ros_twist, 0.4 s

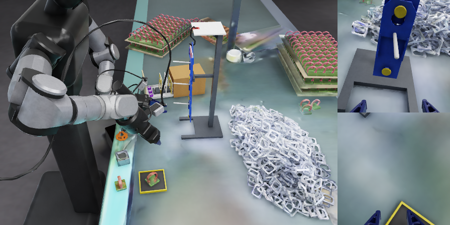R 352 -222 164, 43 36 -83, 68 -74 3, 27. L 383 20 133, 98 -3 -20, 1 -98 21, 54. Camera 384 -1032 962, 1 78 -63, 100 -2 -1

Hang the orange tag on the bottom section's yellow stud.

right_twist: {linear: {x: -0.025, y: -0.073, z: -0.096}, angular: {x: -0.39, y: 0.53, z: -0.13}}
right_gripper: {position: 0.027}
left_twist: {linear: {x: -0.025, y: -0.009, z: -0.031}, angular: {x: -0.56, y: 0.41, z: 0.06}}
left_gripper: {position: 0.066}
